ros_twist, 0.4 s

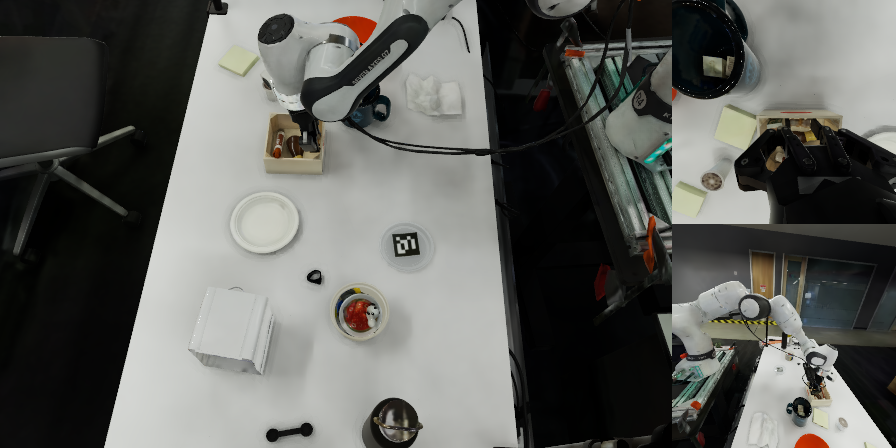R 665 -114 51, -16 -2 -99, 11 99 -4, 41. Camera 659 591 1012, -3 -45 -89, -100 6 0

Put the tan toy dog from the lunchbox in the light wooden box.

twist: {linear: {x: -0.016, y: 0.001, z: -0.040}, angular: {x: 0.00, y: 0.00, z: -0.01}}
gripper: {position: 0.001}
